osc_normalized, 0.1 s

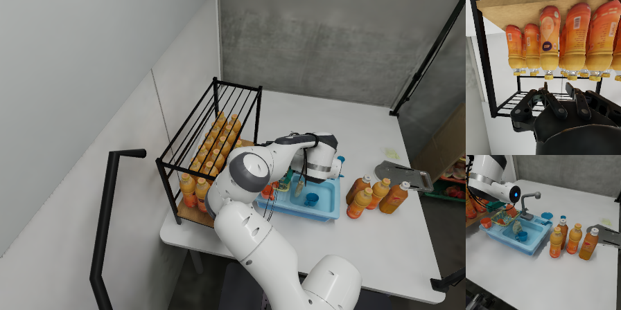R 608 182 316, 29 95 -14, -96 29 1, 51. Camera -149 173 1152, 65 9 -76, 13 -99 0

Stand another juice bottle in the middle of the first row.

[0.034, 0.060, -0.013, 0.000, 0.000, 0.000, -0.17]
